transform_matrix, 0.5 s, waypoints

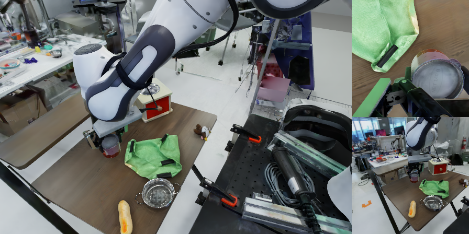R 691 179 80, 3 1 -100, 25 97 1, 66. Camera 231 478 630, 41 -64 -65, -84 -54 0
matrix: -0.969 0.247 0.029 0.691 0.248 0.969 0.007 0.179 -0.026 0.014 -1.000 0.080; gripper: 0.066

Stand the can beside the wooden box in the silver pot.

matrix: -0.782 0.624 -0.004 0.475 0.624 0.782 0.004 0.213 0.005 0.000 -1.000 0.091; gripper: 0.025
